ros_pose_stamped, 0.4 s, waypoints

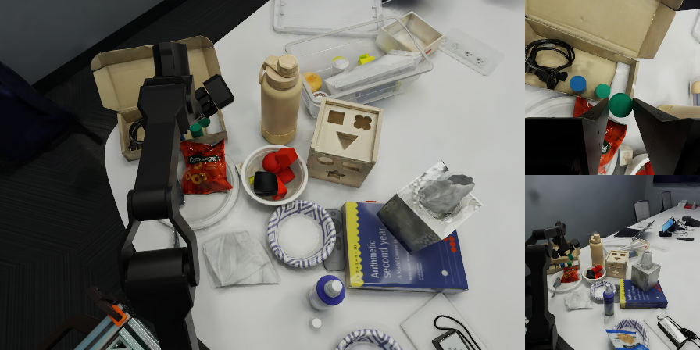R 391 410 144, 39 38 -84, 90 -35 26, 26. Camera 156 3 761, 32 29 -90, 66 -75 0
pose: {position: {x: 0.3905, y: 0.4101, z: 0.1444}, orientation: {x: -0.772, y: -0.570, z: -0.279, w: 0.037}}
gripper: {position: 0.0257}

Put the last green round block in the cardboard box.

pose: {position: {x: 0.3726, y: 0.4902, z: 0.1264}, orientation: {x: -0.868, y: -0.395, z: -0.265, w: 0.141}}
gripper: {position: 0.0204}
